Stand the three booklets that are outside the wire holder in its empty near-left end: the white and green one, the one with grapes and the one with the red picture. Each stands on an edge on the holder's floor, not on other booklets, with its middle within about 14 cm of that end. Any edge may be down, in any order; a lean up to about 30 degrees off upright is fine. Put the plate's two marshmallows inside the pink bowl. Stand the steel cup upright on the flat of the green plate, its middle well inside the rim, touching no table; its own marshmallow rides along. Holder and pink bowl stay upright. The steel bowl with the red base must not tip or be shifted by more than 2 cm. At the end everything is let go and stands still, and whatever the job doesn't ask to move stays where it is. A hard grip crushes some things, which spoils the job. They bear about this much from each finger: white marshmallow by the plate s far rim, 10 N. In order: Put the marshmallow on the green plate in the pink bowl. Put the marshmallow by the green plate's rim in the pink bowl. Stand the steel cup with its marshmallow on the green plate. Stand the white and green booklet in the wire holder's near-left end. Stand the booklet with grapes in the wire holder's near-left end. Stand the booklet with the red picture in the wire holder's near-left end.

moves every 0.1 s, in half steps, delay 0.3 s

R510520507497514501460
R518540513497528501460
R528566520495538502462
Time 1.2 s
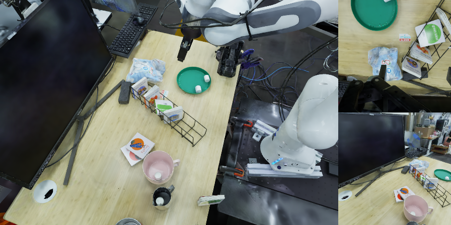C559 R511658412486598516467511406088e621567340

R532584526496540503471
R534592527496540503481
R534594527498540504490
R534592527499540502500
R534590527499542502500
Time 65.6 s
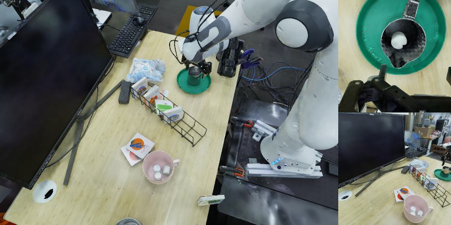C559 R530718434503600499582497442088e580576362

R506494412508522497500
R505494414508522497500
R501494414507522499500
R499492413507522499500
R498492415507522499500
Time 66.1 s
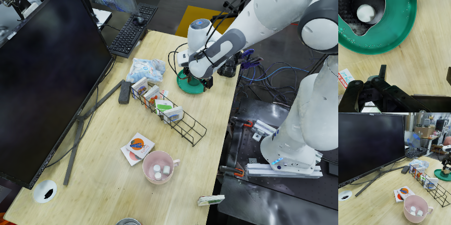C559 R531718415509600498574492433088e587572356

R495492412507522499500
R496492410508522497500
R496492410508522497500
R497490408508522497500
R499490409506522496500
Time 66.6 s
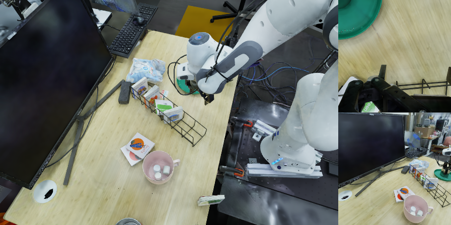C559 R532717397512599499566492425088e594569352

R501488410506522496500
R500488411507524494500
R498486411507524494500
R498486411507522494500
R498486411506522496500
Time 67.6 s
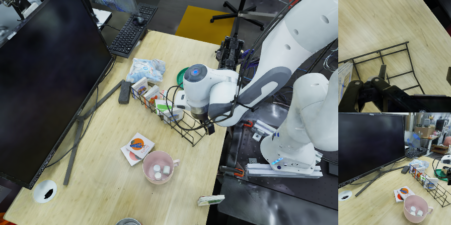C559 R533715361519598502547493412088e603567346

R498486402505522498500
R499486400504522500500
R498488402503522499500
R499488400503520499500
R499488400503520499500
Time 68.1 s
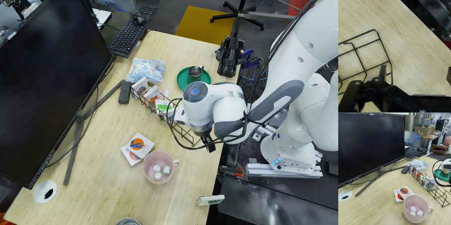C559 R533713343521598502537495407088e606567343

R499486400503520499500
R495486398503520499500
R493486397503520499500
R493486397503520499500
R492488395503520499500
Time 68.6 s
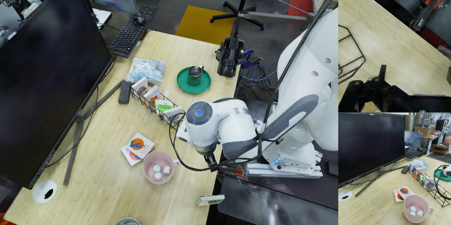C559 R535712325521598502528496404088e607566340

R494490395503520499500
R493494402503518499500
R491498421504516497500
R490504431502514496500
R490506438502514496500
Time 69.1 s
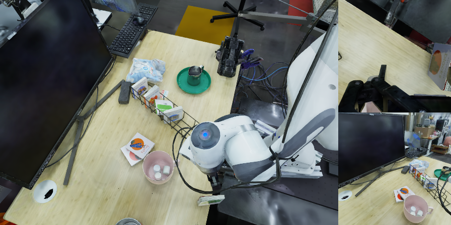C559 R536710308519598502519498402088e608566338

R490506442500512496500
R491506454500510496500
R491508458500510496500
R492510461500512496500
R492512461502512496500
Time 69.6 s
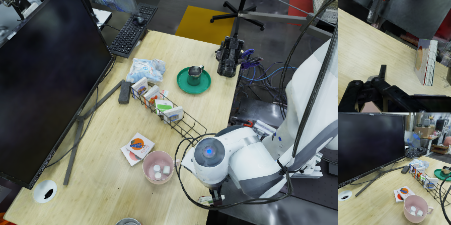C559 R537709299519598502515500401088e606567336

R491512458502510496500
R491512458502510496500
R491514458499510497500
R489512466499510497500
R490510471499508497500
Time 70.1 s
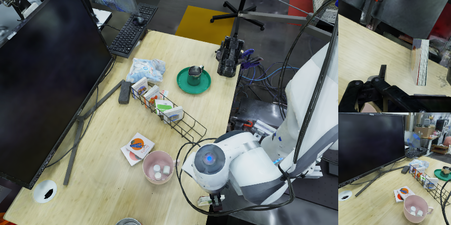C559 R537710295520598503511500401088e604567335

R488508474499508497500
R487508476498506499500
R487508476498506499500
R489508477498506499500
R490508480
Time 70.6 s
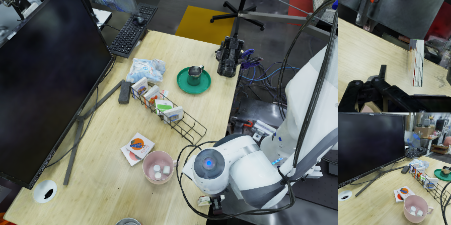C559 R537710293520598503510501400088e603567334

R492506485
R493504492
R495502497
hold
hold
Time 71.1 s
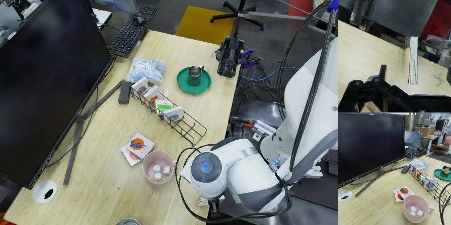C559 R536711291521598502507500400088e601568333

R501498503
R503498504
R503498504
R503498504
R503498504
R503498504
R503498504
R505518503500500500460
R507536503500498500460
R510548502500498500461
R508548502501498498470
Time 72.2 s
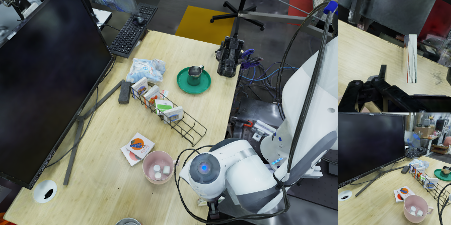C559 R536712290521598501507500400087e599568332

R507546499501498498479
R504542497501498498489
R504538497
R504534497
R503526499
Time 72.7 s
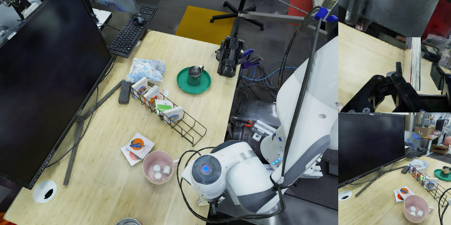C559 R537717291520598501507500400047e596569331

R503524499
R501526498
R503528499
R503524499
R502518501
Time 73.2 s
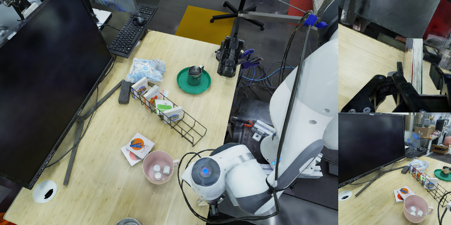C559 R537721291521598501506499400045e592570330

R500514500
R500510500
R500508500
R500508500
R500508500
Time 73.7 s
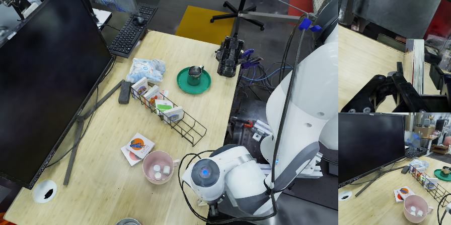C559 R538724290521598501507499400045e590570329

R499506502
R497504501
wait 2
R496498498
R496498498
hold
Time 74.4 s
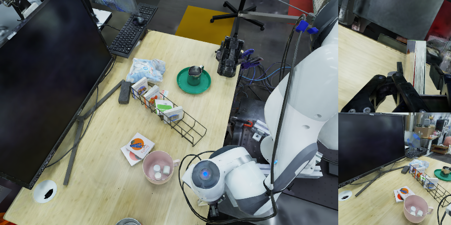C559 R538725291521598502508500400045e589571329

hold
hold
hold
R502500501500500500460
R502500501500500500460
R502500501500500500460
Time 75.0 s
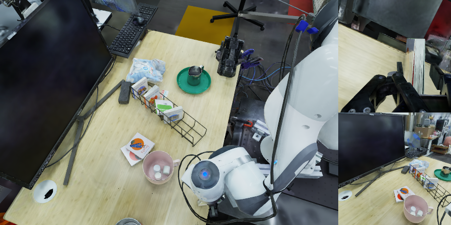C559 R537725290521598502508500400045e589571329

R502500501500500500467
R502500501500500500476
R502500501500500500482
R502500501500500500482
R502500501500500500482
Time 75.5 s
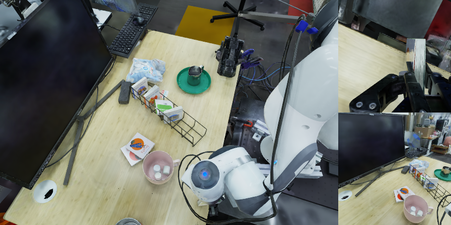C559 R537725290521598502508500400018e590571329

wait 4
R502496501
R502494501
R502472501
R502450501
R497428516500506500490
R490410531500514500490
R479400563499522502490
R472396591499530502490
R477412591497528501490
R486432575497522501490
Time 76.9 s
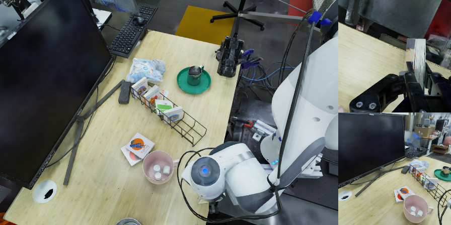C559 R536718293521598502505501400018e595569331

R497452554497514501490
R502466538497508501490
R503474530497506501490
R504478529
R503480526498504499490
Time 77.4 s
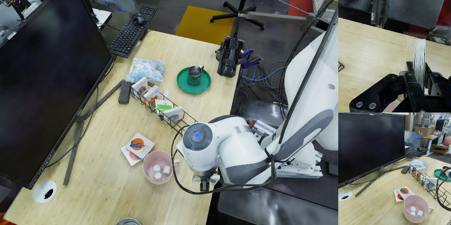C559 R531706306520598499490501401018e606567337

R503478526
R501478525498504499490
R501478525
R501480521
R503484517
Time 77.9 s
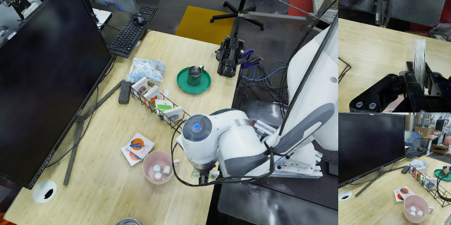C559 R530704309519598498486501401018e609566338

R503486512
R504488511
R504488511
R504488511
R504488511
R504490506
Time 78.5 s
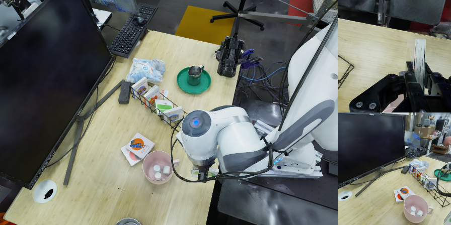C559 R530703311519598498484501401018e610566338

R503494504
hold
hold
hold
hold
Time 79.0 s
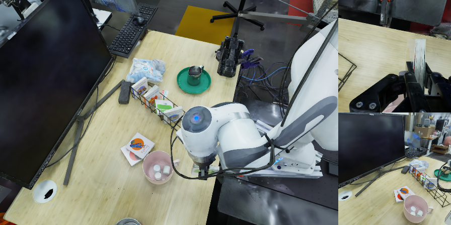C559 R530701312520598498485501401018e612566339

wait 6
R489490523500508500490
R480478551500516500490
R475468572500520500490
R471460586500524500490
R470456587500524500490
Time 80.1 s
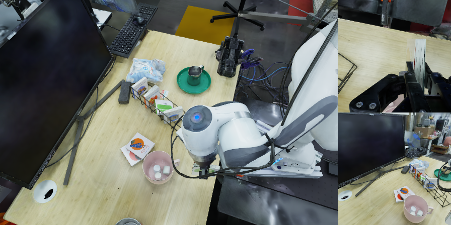C559 R530701314520598497484500401018e612566339

R471458586500524500490
R469462585500524500490
R469468585500524500490
R469472585501524498490
R470478587501524498490
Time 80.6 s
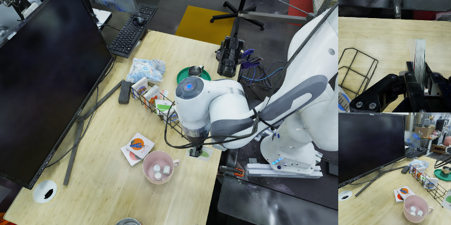C559 R525695329518598494468500405018e614566341

R467482588501524498490
R464488589502524496490
R463496591500524496490
R463502588501524494490
R463506582501522494490
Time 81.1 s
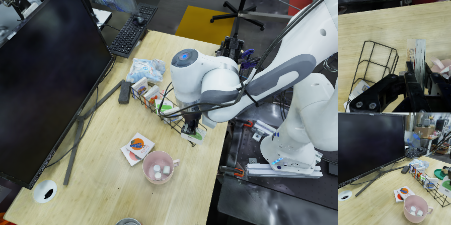C559 R521691346515598490453499412018e614566343

R469508565501518494490
R473510553501514494490
R475510543501512494490
R476510537500512496490
R481506526500510496490
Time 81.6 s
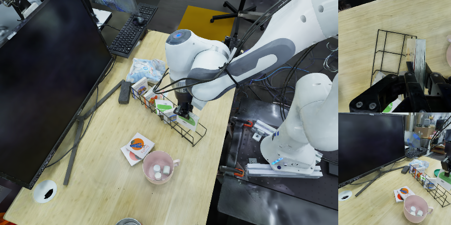C559 R516690361514598488441498419018e609566344

R482510520500510496490
R484512515500508496490
R485514513500510496490
R483516512499510497490
R482516514499512497490
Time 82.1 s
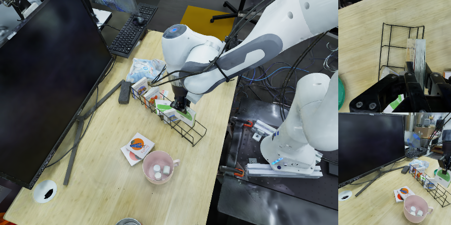C559 R514692368515598487437499423018e604567346

R481516513499512497490
R479512508500510500490
R479510501500510500490
R481506498500508500490
R481506498499508502490
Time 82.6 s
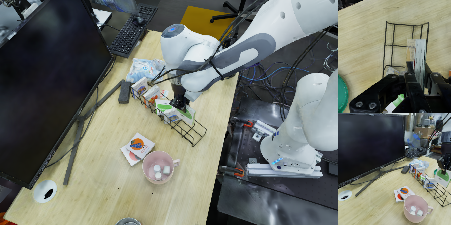C559 R514694371516598487435500424018e601567346

R481504498499508502490
R481504498499508502490
R483504499
R487504498
R493504497
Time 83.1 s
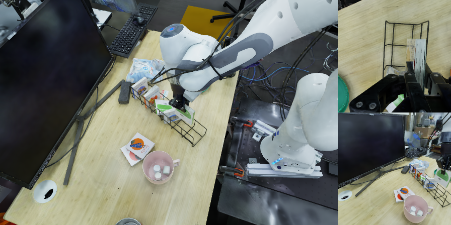C559 R513694371516598486433500426018e600567347

R497502496
hold
R500498496
R500498496
R500498496
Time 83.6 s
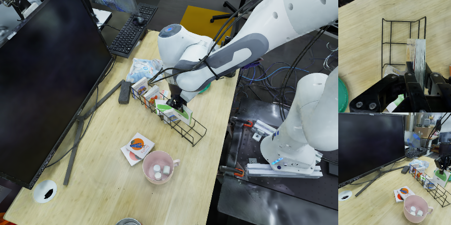C559 R512695371515598485431500427018e598568347

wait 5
R504528500502500501490
R507558499503500504490
R510586498505500504490
R512602497
R511600496
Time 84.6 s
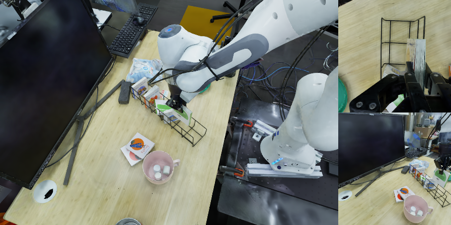C559 R511696371515598486431500427018e597568347

R508588497
R504574500
R504556500
R504546500
R504538500498494499490
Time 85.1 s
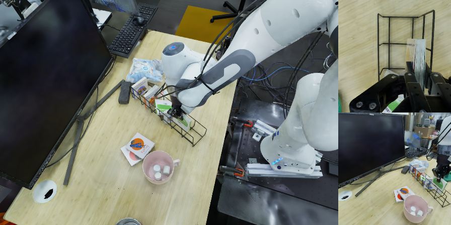C559 R512711370513598488430500429018e590570347

R506534501498494499490
R506530501498494499490
R504526500498494499490
R504526500497494501490
R504526502497494501490
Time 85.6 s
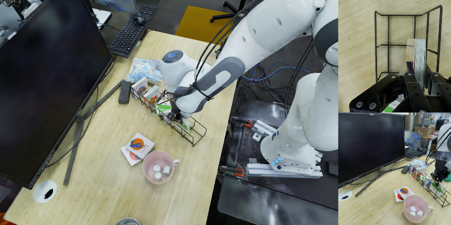C559 R512718370513598488430501429018e584572348

R504526502498494499490
R505520503
R504516502
R502510501
R501508503
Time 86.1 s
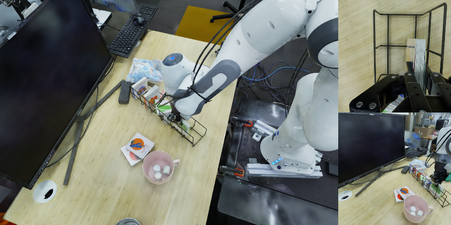C559 R512721370513598488430501429018e581573348

R501508503
R501508503
R501506503
R501506503
hold
